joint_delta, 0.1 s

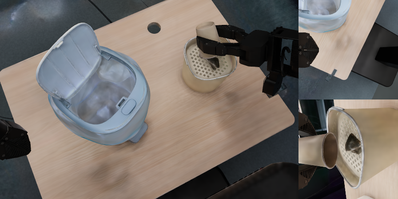R joints 42 -63 -23 -125 102 -22 7, 448 -295 180, 79 38 -48, -29 92 25, 59. L joints -108 62 -96 -113 24 -10 -99, 331 203 340, -21 -11 -97, -45 89 0, 0. Camera 157 30 835, 29 -15 -95, -45 -89 0

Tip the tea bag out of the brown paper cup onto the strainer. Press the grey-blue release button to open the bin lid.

R486485478496471482514496
